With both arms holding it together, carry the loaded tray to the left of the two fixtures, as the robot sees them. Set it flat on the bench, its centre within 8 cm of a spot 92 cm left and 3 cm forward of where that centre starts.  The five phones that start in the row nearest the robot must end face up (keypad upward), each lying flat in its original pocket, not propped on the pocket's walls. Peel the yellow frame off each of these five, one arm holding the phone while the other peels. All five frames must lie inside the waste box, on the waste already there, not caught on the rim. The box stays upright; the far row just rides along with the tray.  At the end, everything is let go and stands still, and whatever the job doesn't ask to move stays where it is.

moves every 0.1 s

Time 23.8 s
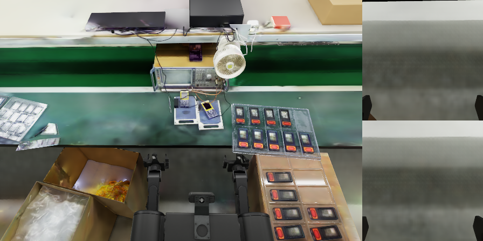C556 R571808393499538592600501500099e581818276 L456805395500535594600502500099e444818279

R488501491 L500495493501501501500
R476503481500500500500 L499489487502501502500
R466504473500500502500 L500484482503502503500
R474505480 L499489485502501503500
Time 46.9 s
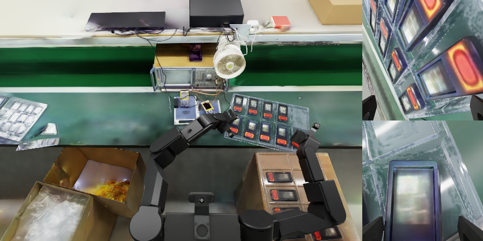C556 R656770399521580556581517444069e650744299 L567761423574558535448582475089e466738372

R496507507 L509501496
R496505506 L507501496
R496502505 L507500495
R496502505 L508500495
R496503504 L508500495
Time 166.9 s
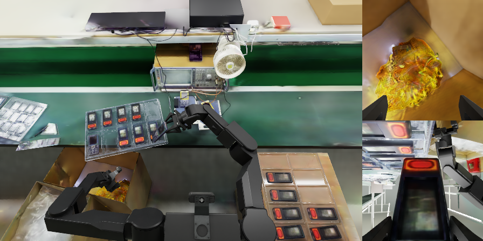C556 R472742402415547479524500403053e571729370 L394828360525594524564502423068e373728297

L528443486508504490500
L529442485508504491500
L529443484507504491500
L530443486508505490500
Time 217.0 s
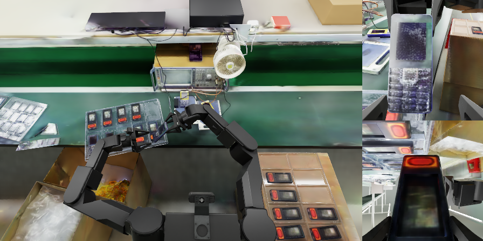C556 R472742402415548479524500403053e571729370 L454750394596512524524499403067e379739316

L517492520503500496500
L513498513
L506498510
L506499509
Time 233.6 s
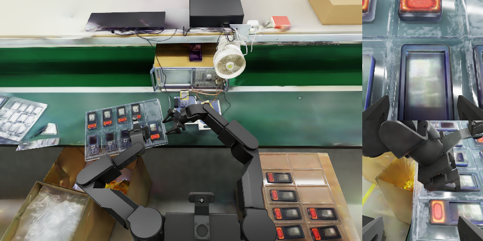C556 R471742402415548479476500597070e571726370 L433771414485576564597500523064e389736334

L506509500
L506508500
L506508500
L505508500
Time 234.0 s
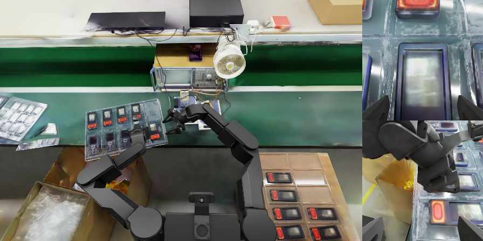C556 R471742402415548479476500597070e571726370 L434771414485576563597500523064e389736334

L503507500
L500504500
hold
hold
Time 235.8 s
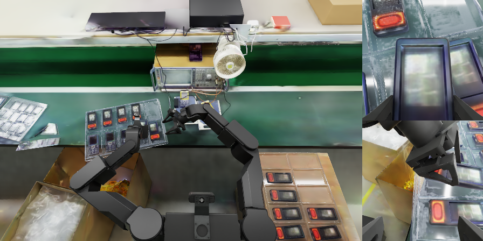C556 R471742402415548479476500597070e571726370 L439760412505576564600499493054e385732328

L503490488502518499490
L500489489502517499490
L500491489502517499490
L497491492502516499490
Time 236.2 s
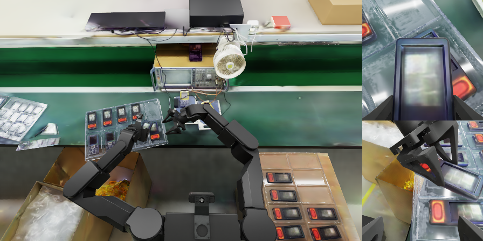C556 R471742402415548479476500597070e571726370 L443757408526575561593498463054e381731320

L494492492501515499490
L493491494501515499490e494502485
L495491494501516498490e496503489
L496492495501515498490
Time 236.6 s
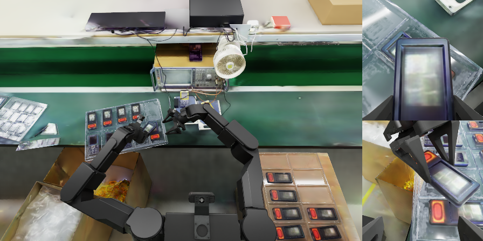C556 R471742402415548479476500597070e571726370 L446754404544573553578498437054e379731317

L493491495501514499490
L494489494501515498490
L494488496502515499490
L496487497502515499490
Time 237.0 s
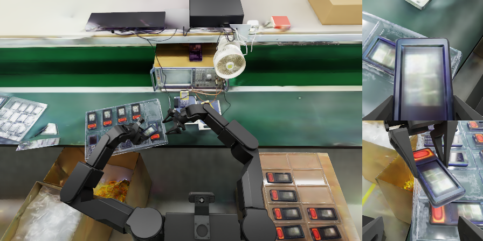C556 R471742402415548479476500597070e571726370 L447753400556573541561498421054e379731316

L499484497502516498490
L502482498503517497490
L504484499503517497490
L503485499503516498490
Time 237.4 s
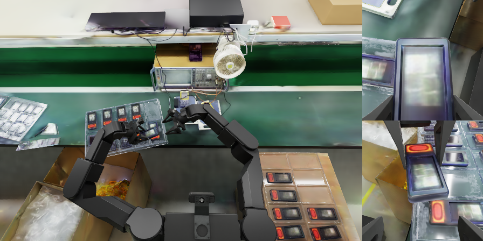C556 R471742402415548479476500597070e571726370 L448749396567571522533498406053e381731321

L513486503502511498490
L520489507501505499490
L524491504501505499490
L520494503501504500490
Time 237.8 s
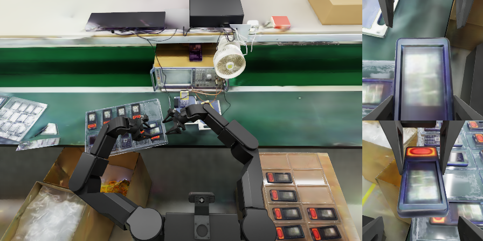C556 R471742402415548479476500597070e571726370 L455746398570569517524499403053e384731328

L515495503
L512495502e503490505
L511495501e502489504
L507496501
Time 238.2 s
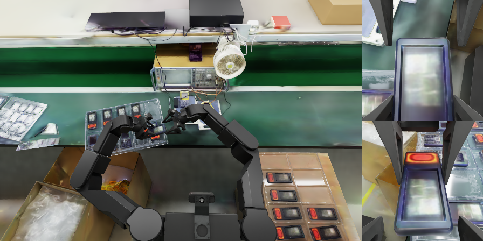C556 R471742402415548479476500597070e571726370 L459745399570569517524499403053e386729330

L508498500
L510498500
L511497499
L510497499
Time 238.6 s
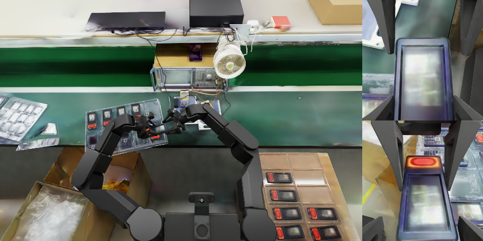C556 R471742402415548479476500597070e571726370 L461745401570569517525498403053e387729332

L506497497
L504497497e500493499
L503497497e499493499
L501497497
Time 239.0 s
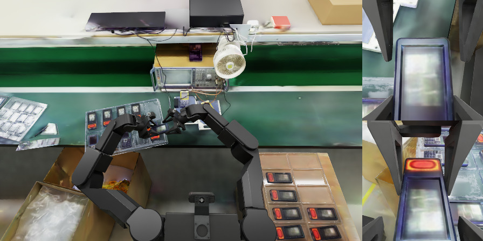C556 R471742402415548479476500597070e571726370 L463745400570569516524499403053e387728332

L500498497
L500498498
L500498499
hold
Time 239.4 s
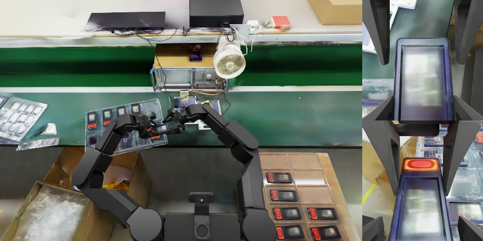C556 R471742402415548479476500597070e571726370 L463744400570569516523500403053e387728332

hold
hold
hold
hold
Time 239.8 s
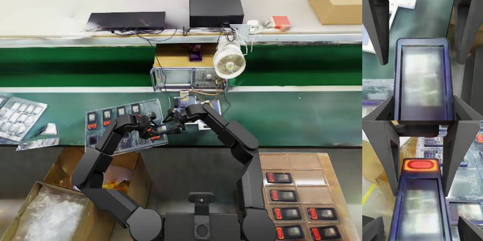C556 R471742402415548479476500597070e571726370 L463744400570569516523500403053e387728332

R500500500500500500473
R500500500500500500473
R500500500500499500486
R500500500500500500490
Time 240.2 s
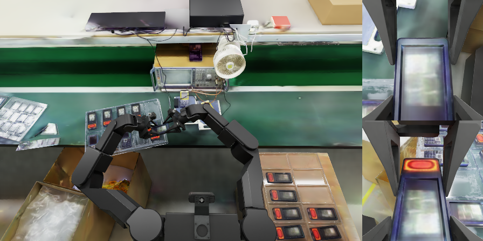C556 R472742402415548479476500597053e571726370 L464744400570569516523500403053e387728332

R501500500500500500490
R501500500500500500490
L499499500500499500514
L499499500500499500512
L499500500500500500509
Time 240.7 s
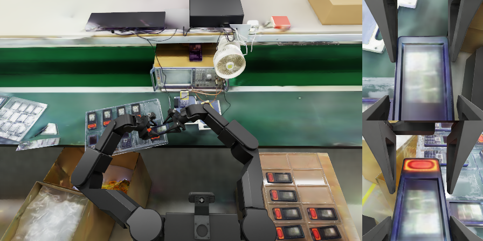C556 R472742402415548479476500597053e571726370 L463744400570569517524500403064e387727332

hold
L502501501
L502501501
L492491498
L482482495
L475473496
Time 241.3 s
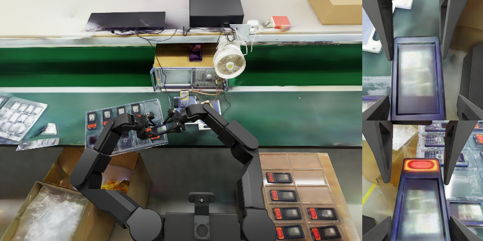C556 R471742402415547479476499597053e571726370 L460740398570570515521500402064e386726331

L471475498500497499500
L480485501
R500500500519489505490 L491495502e498487495
R500500500538479510490 L496500502e499487497
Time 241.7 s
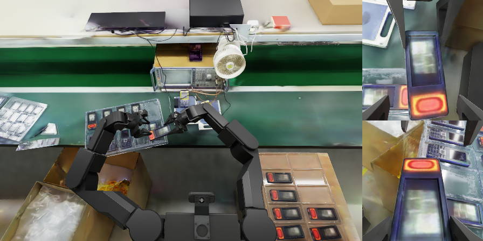C556 R474744402417553481464476590053e571726370 L455735397570570516522500403064e385722328

R494489503537477515490 L494500502
R490486495539473517490 L495499502
R492488492546469517490 L496500501
R498492488555465514490e522475498 L496500501
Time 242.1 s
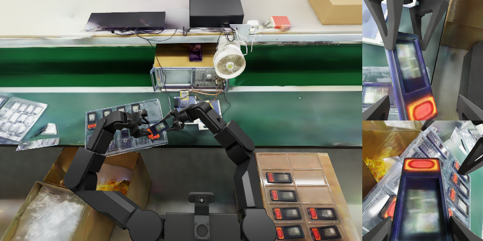C556 R470741405412543481453425547053e570729370 L454735397570570516523500403064e385720327

R509499484554468507490 L497500501e499492497
R506502490546474508490 Le500491498
R502505493544475508490 L498499500
R501505495542476509490
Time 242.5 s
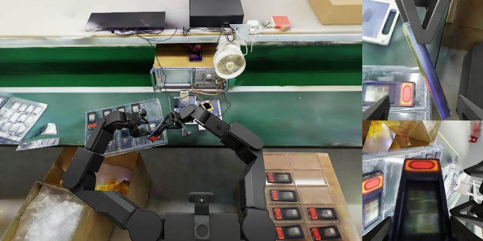C556 R471740403414547480459413472053e576725369 L454735398570570517524499403064e385718327

R503506497541477510490 L505503501501500499500
R505508500540477510490 L509507502501500498500
R505509504540478510490 L512510501501501499500
R503506509540480511490 L515513500500501499500
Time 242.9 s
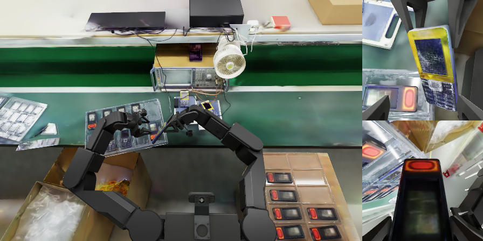C556 R472740401415548478499458409053e577728369 L455736399572567519526500403064e385719327

R500505508520490506490 L513509498
R495503504516491505490 L513507497500503499500
R494500498526484508490 L514506499501503499500
R494500502524486508490 L515509499
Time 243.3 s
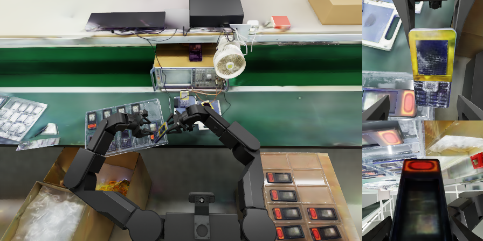C556 R473742401416549478518489402053e574728370 L456737400573566520526500404064e385720327

R495497504512494505490 L514506497
R496496503 L514506497501503499500
R496497499 L514506498
R496497498 L515509497
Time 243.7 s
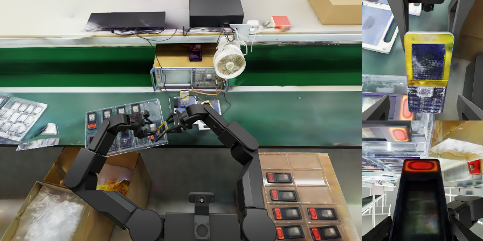C556 R473742403415549479524500403053e572728370 L458739400574565520526499404064e385721328

R496497498 L515507497
R496498498 L514505497500503500500
R496498498 L511504497
R497499498 L510503497
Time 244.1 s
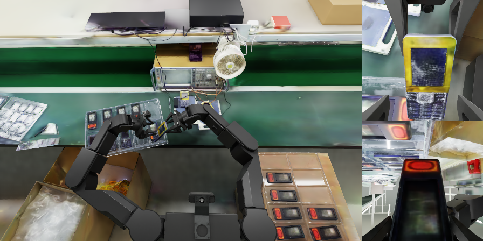C556 R472742402415548479524500403053e572728370 L460740400574564520526499404064e385721328

L510503497501503500500
L510503497501503500500
L509504497
L507502497
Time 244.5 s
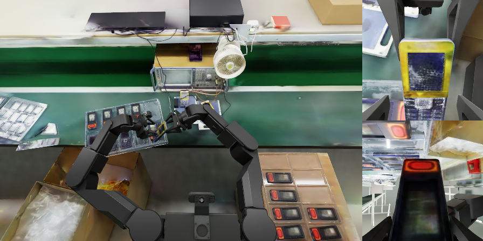C556 R472742402415548479524500403053e572728370 L462740400574564519525500403064e386722329

L504502498
L502502499
L501502499
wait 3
L504503501
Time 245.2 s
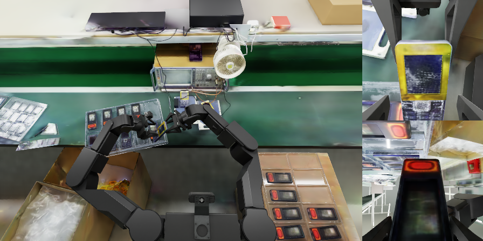C556 R472742402415548479524500403053e572728370 L462741399574564519524500403064e386722329

L508505502
L509505501
L508504501
L506504502
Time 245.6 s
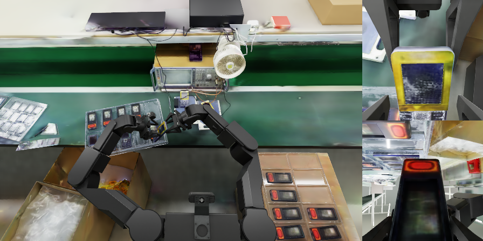C556 R472742402415548479524500403053e572728370 L465742400574564518524500403064e387723331

L506504502
L506504501
L504503501
L502502500
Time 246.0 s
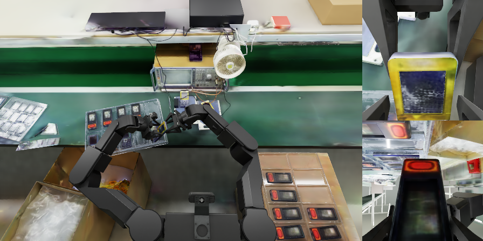C556 R472742402415548479524500403053e572728370 L467744401574564518524500403064e387723332

hold
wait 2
L500500500499500500495
L500500500499500500495
L500499501500500500495
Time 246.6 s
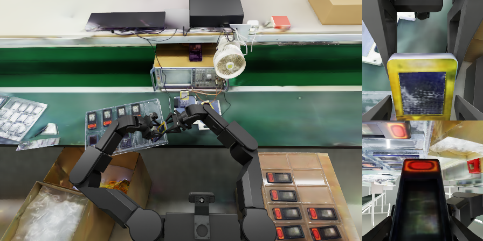C556 R472742402415548479524500403053e572728370 L468744401574564518524500403059e387723332

L500499501500500500495
L500499500500500500495
L499499501500500500495
L499499500500500500495
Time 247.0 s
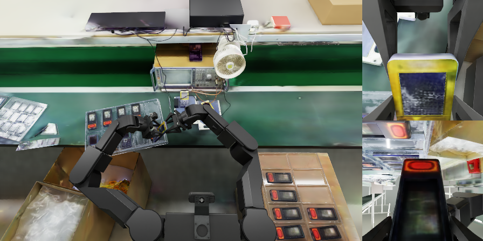C556 R472742402415548479524500403053e572728370 L468744401574564518524500403053e388723332

L500499501500500500495
L500499500500500500495
L500500500500500500495
L499499500500500500509
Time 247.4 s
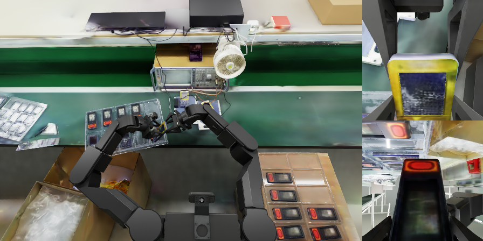C556 R472742402415548479524500403053e572728370 L468744401574564518524500403053e388723332

L498498500
L498498500
L497498499
L495496499
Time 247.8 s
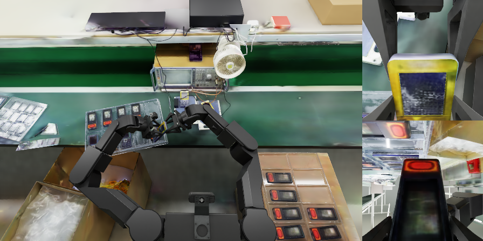C556 R472742402415548479524500403053e571728370 L467744400574564518524499403053e387723332

L492494498
L485487497
R501500502 L480481496
R502501503 L483485498
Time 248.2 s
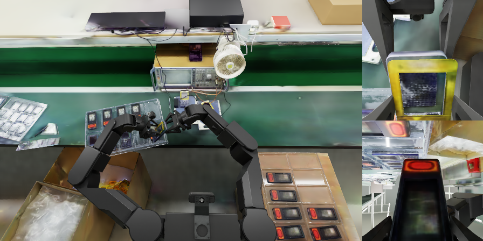C556 R471742402415547479524500403053e571728370 L465740399575564516521499402053e387722331

R502501501 L488493502501497500500
L492498502
L493498502
L493498502
L493498502
L493498502
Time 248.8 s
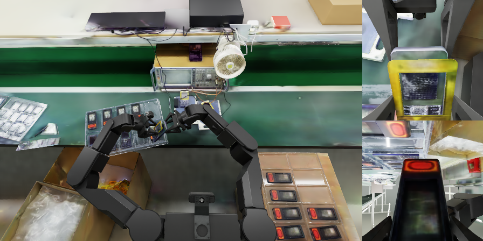C556 R471742402415547479524500403053e571728370 L463739399574565517523499403053e386721330

L496498501
L499498500
hold
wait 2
L491506489499498503500
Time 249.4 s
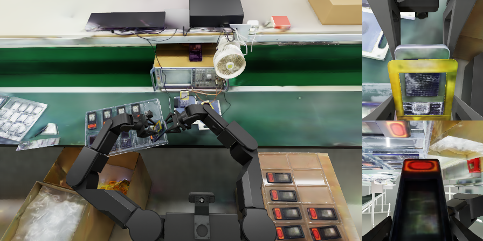C556 R471742402415547479524500403053e571728370 L462739399574565518524499403053e385721328

L481513479498496505500
L477517471498496507500
L490513479498499505500
L493515479498500506500
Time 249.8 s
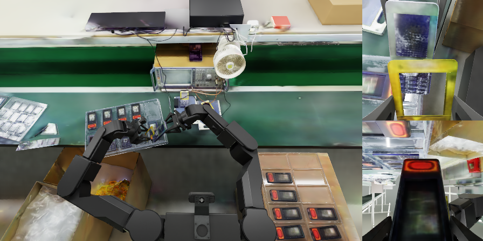C556 R471742402415547479524500403053e571728370 L453742392569569521531499405053e380720318

L488519476498498507500
L480522470497497508500
L487517479497498506500
L491518480497499506500
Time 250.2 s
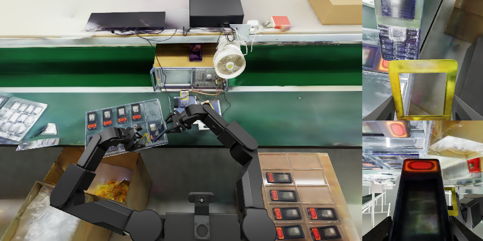C556 R471742402415547479524500403053e571728370 L446747384562575523536499407053e376720308

L488521475497498507500
L481524469496497508500
L487518479497498505500
L491517481497499505500
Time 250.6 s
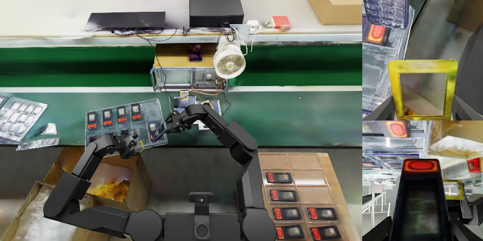C556 R471742402415547479524500403053e571728370 L439752377555580524541500409053e374720299

L486521476497498507500
L480524469496496508500
L487517478497497505500
L491516480497499506500
